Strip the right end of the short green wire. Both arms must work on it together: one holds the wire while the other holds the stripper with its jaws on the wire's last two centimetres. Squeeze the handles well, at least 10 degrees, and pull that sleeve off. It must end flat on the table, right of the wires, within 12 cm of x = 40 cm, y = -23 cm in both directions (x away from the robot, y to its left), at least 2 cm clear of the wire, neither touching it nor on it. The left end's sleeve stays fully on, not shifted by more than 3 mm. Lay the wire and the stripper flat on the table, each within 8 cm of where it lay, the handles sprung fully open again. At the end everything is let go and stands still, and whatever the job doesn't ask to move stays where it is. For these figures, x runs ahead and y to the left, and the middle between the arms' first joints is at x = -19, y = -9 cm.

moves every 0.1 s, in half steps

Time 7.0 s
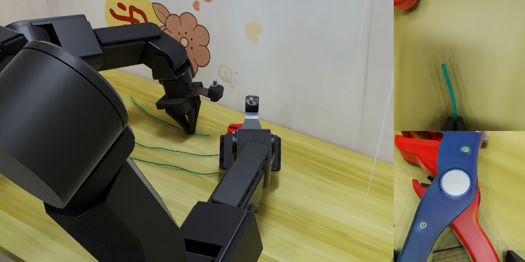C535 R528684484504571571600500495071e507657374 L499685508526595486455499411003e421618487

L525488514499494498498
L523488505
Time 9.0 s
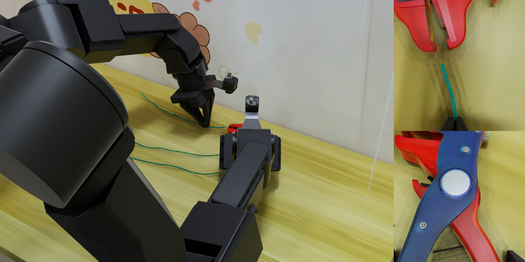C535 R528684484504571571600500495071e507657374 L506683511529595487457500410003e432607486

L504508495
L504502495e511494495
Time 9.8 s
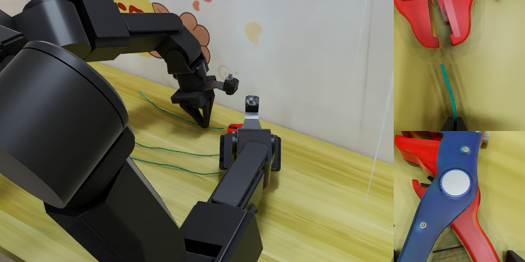C535 R528684484504571571600500495071e507657374 L506683511526596488458500409002e435605485

L501506492
L503506493e502500499
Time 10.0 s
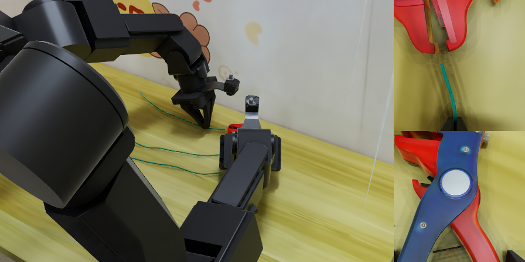C535 R528684484504571571600500495071e507657374 L506684511527595487457500410002e435606485

L499504498
L497502500
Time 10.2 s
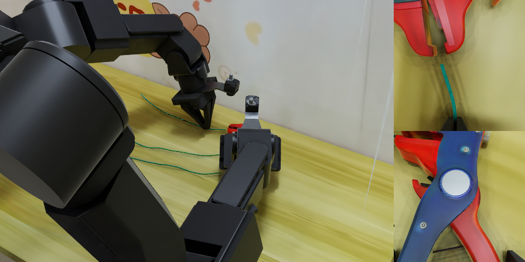C535 R528684484504571571600500495071e507657374 L506684510527595487457500410002e435606485

hold
hold
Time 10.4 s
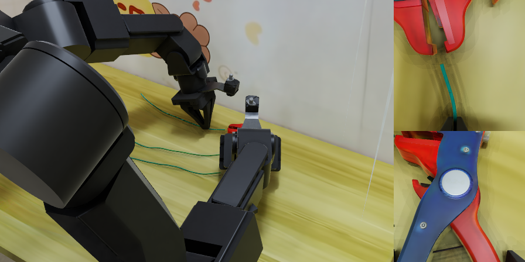C535 R528684484504571571600500495071e507657374 L506684510527595487457500410002e435606485

hold
L503500498
L505500497
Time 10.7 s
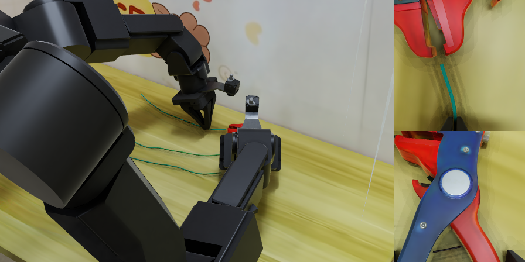C535 R528684484504571571600500495071e507657374 L507684510527595486457500410002e435606485

L505500497
L504500502
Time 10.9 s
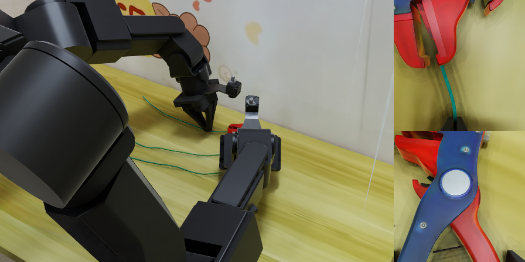C535 R528684484504571571600500495071e507657374 L507685508528595485456499410002e436605484

L502498506
L502490510
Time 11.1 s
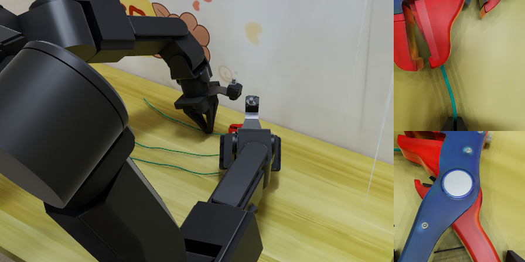C535 R528684484504571571600500495071e507657374 L508685508527595485456498410002e439604483

L502492513
L502492513
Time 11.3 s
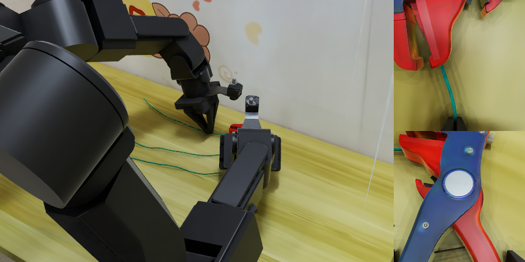C535 R528684484504571571600500495071e507657374 L508685508528595485457498410002e440603483

L505490511
L510490510
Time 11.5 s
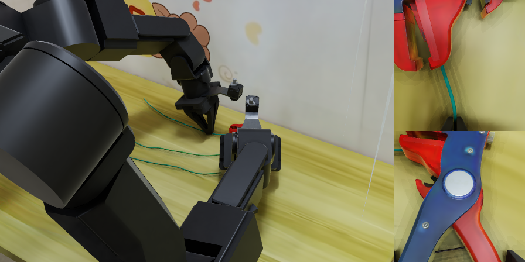C535 R528684484504571571600500495071e507657374 L508685508527595486457499410002e441602482

L513488508504498499498
L512488506
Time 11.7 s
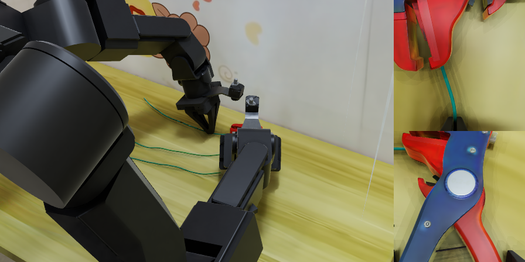C535 R528684484504571571600500495071e507657374 L509685508527595487458499409002e441602482

L509488506
L506488505
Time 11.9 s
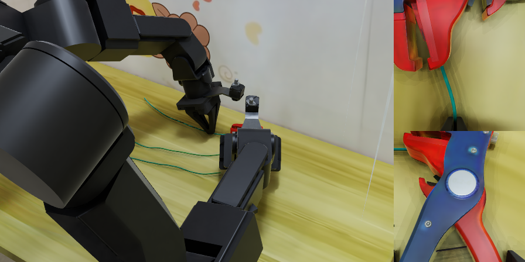C535 R528684484504571571600500495071e507657374 L509685508527595487458500409002e441602482

L507488507
L507488507
L506488505
L505488507
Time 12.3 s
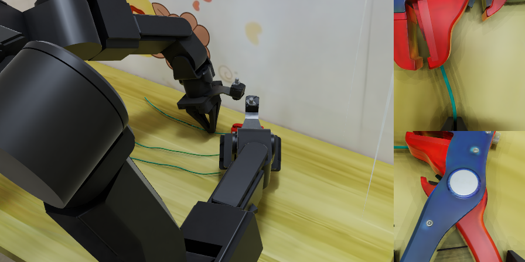C535 R528684484504571571600500495071e507657374 L509684508528595487458500409002e442601482

L503492505
L501498504
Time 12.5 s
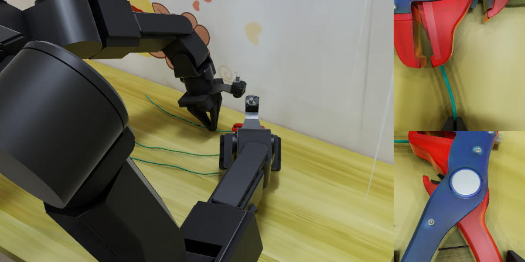C535 R528684484504571571600500495071e507657374 L510684509528595488458501409002e442601482

hold
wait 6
L486498505496502501498
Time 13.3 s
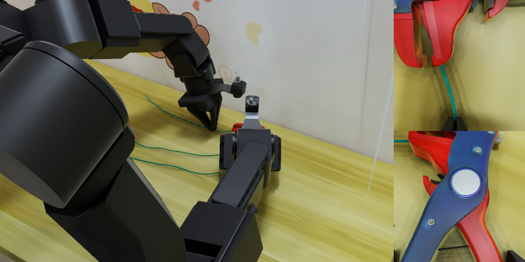C535 R528684484504571571600500495071e507657374 L510684508528595487457500410002e442601482

L484498502499500498498
L473496510e398596533
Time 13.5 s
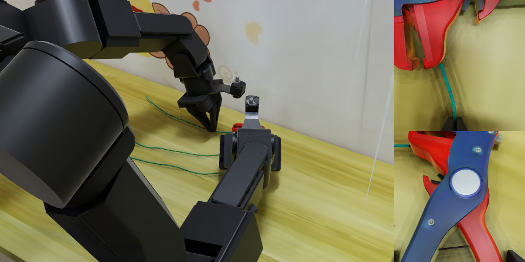C535 R528684484504571571600500495071e507657374 L510684508528595486456499410002e442601482

R507498500500490500500 L466496504504488499498e369638529
R514500500500480500500 L464502494500482490498e370646511
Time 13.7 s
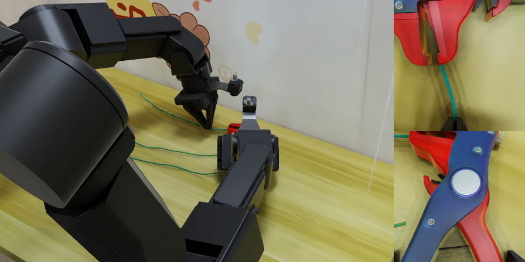C535 R526684483498570571600501501071e508656374 L505684509525596489462499407002e430614485

R533502499499478498500 L468504483500480493498
R539502500498478497500 L488492476502484489498
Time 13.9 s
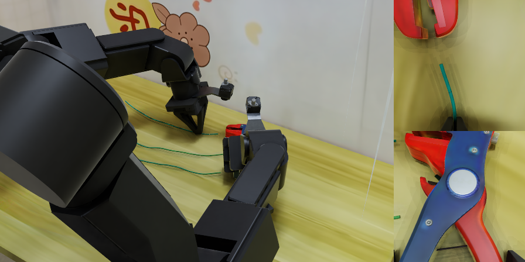C535 R529683483492570571599501510072e513654374 L502685507527596491470500405002e421625483

R532502500496482498500 L492486479503484493498
R524504500497486500500 L482496481501484494498
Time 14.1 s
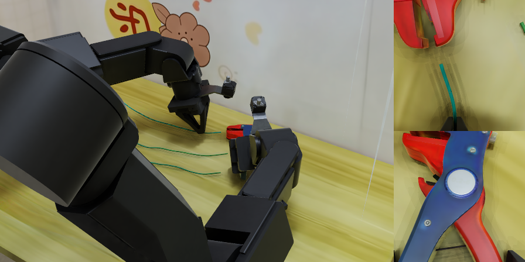C535 R531683483488570570599500517072e517651375 L503683504529596494475501403002e418630481

R518504502499492498500 L479506488500484497498
R513504501 L485508493499486498498
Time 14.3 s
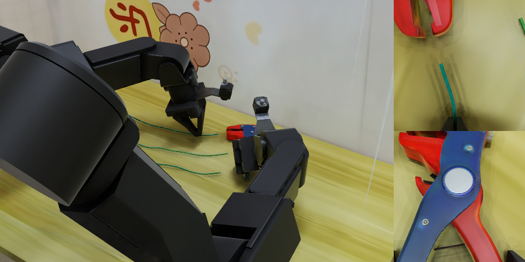C535 R532684483486570570598500519072e519650375 L502684504529596496481501402002e416634479

R506502501 L502504496500494497498
R506498501 L509504499
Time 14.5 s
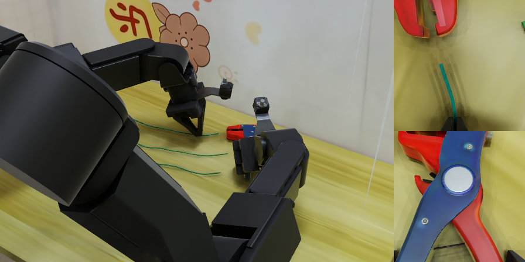C535 R532684483486570570598500519072e519650375 L502684504530595496483502401002e416634478

R506498501 L504506499
R504498502 L503502498
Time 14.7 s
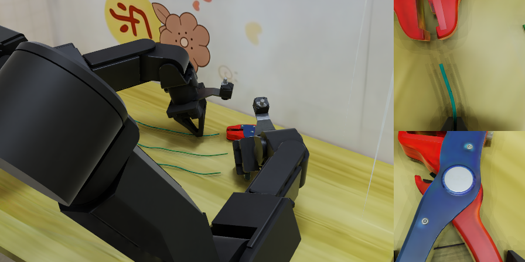C535 R532684483486570570598500519072e519650376 L503684504531595496483502401002e416634478

R504498502
R506498501
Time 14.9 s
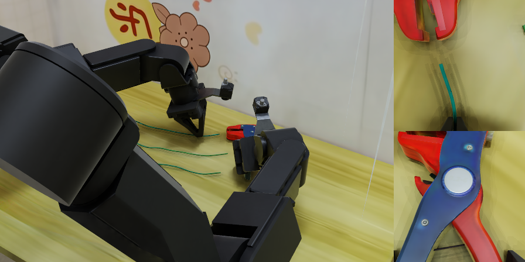C535 R532684483486571570598500519072e519649376 L503684504531595496483501401002e416634478

R504498499
hold
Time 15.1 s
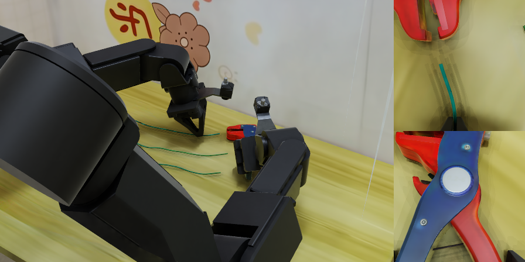C535 R533684483487571570598500519072e519649376 L503684504531595496483502401002e416634478

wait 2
L503500498
L506500498
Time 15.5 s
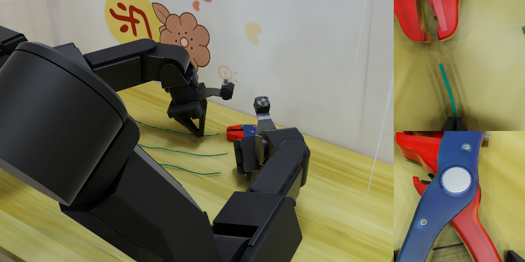C535 R533684483487571570598500519072e519649376 L503684503530595496483502401002e416634478

L509500499
L510500500
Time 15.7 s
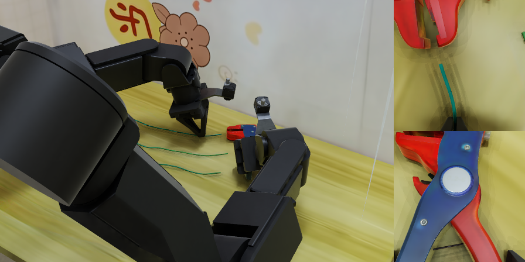C535 R532684483487571570598500519072e519649376 L504684503531595496483502401002e417634478

L510500503
L507500503
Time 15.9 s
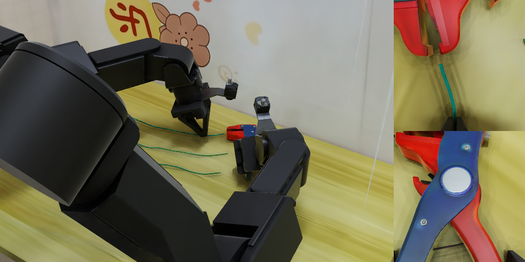C535 R532684483487571570598500519072e519649376 L505684504531595496483502401002e418633479

hold
hold
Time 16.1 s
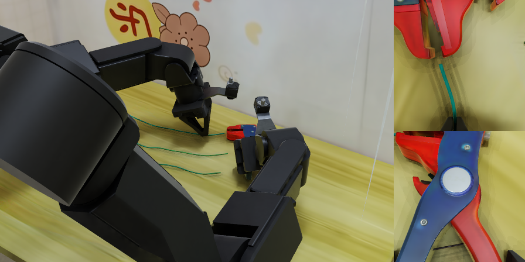C535 R532684483487571570598500519072e519649376 L505684504530595496483502401002e419632479

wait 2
L503502500
L504502502
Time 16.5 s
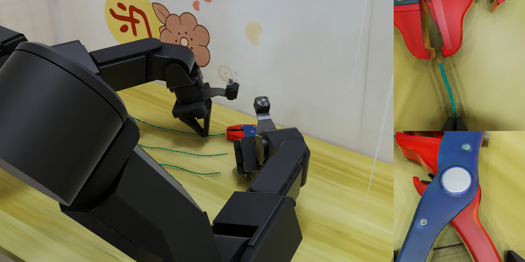C535 R532684483487571570598500519072e519649376 L505684504530595496483502401002e419632479

L506500501
L506498501
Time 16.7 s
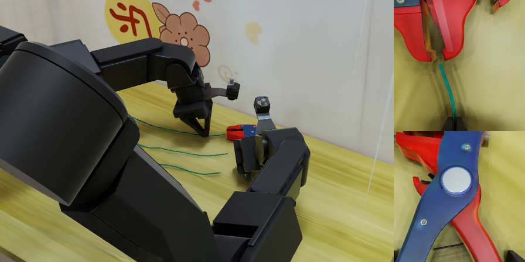C535 R532684483487571570598500519072e519649376 L506684504530595496483501401002e419632479

L506498501
L506500501
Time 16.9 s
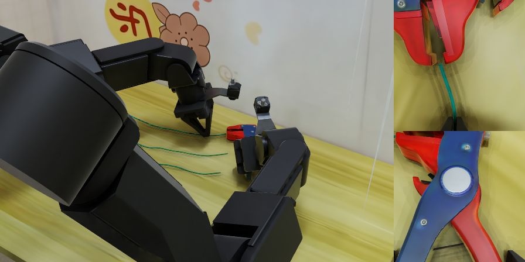C535 R532684483487571570598500519072e519649376 L506684504530595496483502401002e420631479

L508500501
L510498500
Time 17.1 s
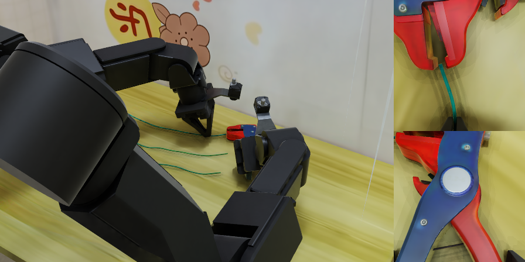C535 R532684483487571570598500519072e519649376 L507684504530595496483501401002e421631479

L513498501
L514498502
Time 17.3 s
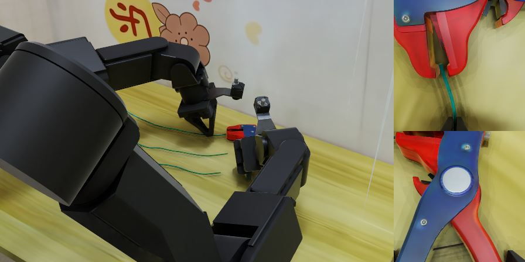C535 R532684483487571570598500519072e519649376 L508684504531595496483502401002e422630479

L508500501
hold
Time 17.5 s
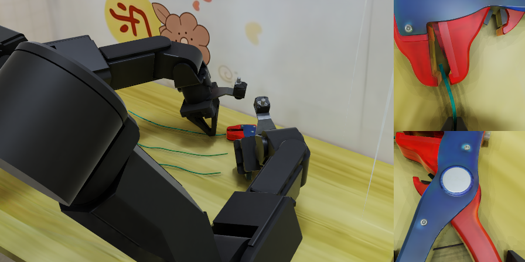C535 R532684483487571570598500519072e519649376 L509684504531595496483502401002e423629479

hold
hold
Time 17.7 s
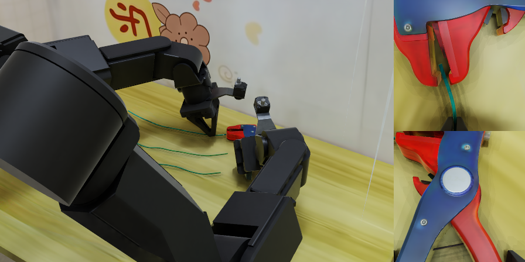C535 R532684483487571570598500519072e519649376 L509684504530595496483501401002e423629479

hold
hold
R501500502500500500460
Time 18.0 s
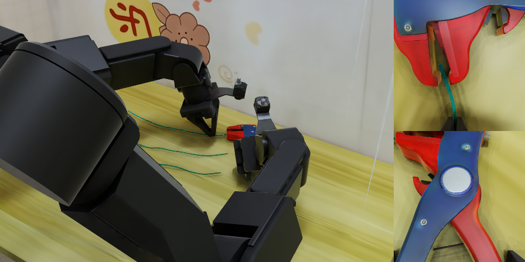C535 R533684483487571570598500519065e519649376 L509684504530595496483502401002e423629479

R500500500500500500460
R498500501498500501460
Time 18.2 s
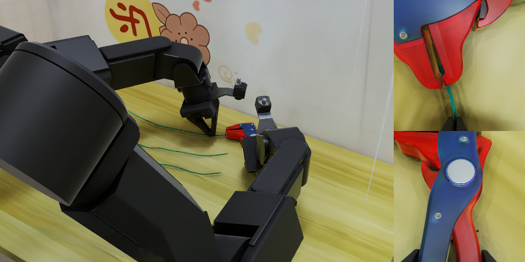C535 R533684483487571570598499519039e520649376 L509684504530595496483502401002e423629479

R496502501498500501462
R497502502500500500464
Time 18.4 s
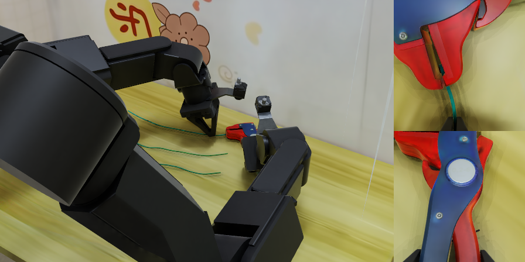C535 R533683483487571570598500519037e520649376 L509684504530595496483502401002e423629479

R497502502501500502464
R497502500500500500464
R499500498 L498496501
R499496498 L498492501
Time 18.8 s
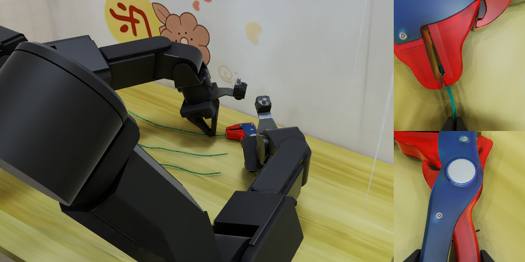C535 R533683483487571570598500519037e520649376 L509684504530595496483502401002e423629479

R503490500 L496486501
R507486500 L491484501
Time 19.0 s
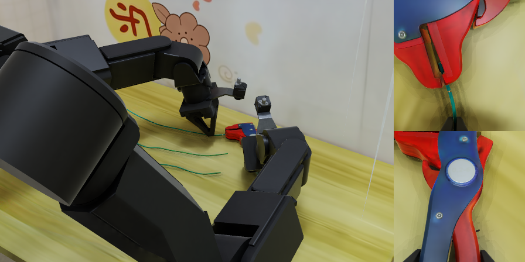C535 R533683483486571569598500520037e520649376 L508684504528596496483501401002e423629479

R514484502 L490484500
R520484503 L486484500
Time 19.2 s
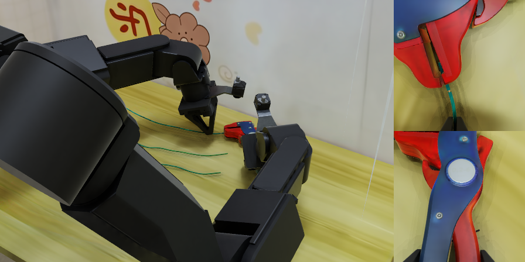C535 R532682484485571569598500521037e520649376 L508682504528596496483501401002e422630479

R525484504 L483486500
R531486502 L482490495
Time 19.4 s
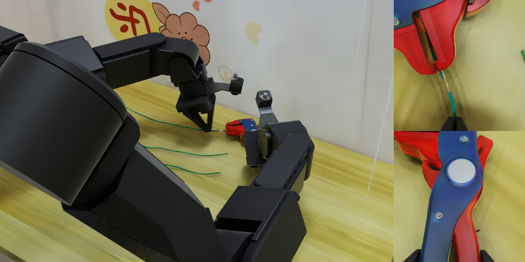C535 R534681484486571569598500521037e521648377 L507680504529596497483502401002e421631479

R524490500 L483498497
R517492500 L486506500e482504505
